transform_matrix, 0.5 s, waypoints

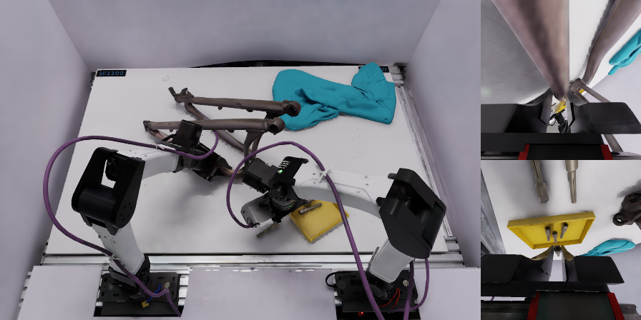R 212 -110 80, 20 -10 -97, 86 49 13, 17. L 335 89 28, 34 -44 -83, 66 -52 54, 28. Camera -176 24 953, 51 1 -86, 0 -100 -2
right matrix: -0.463 0.863 0.202 0.212 0.866 0.489 -0.104 -0.110 -0.189 0.127 -0.974 0.080; gripper: 0.017
left matrix: 0.668 0.661 0.341 0.335 0.735 -0.516 -0.439 0.089 -0.114 0.544 -0.831 0.028; gripper: 0.028

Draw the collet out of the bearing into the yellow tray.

right matrix: -0.386 0.919 0.083 0.187 0.899 0.395 -0.189 -0.155 -0.207 0.002 -0.978 0.046; gripper: 0.000
left matrix: 0.665 0.662 0.345 0.340 0.739 -0.514 -0.437 0.091 -0.112 0.545 -0.831 0.030; gripper: 0.000
